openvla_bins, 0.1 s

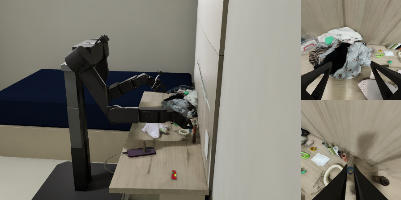R 243 159 1770, 72 46 51, 40 32 -86, 14. L 103 -77 2129, 87 47 16, 0 33 -95, 99. Camera 824, 0 -94 -34

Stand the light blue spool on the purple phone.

112 127 116 129 137 129 0 138 122 136 126 112 136 254
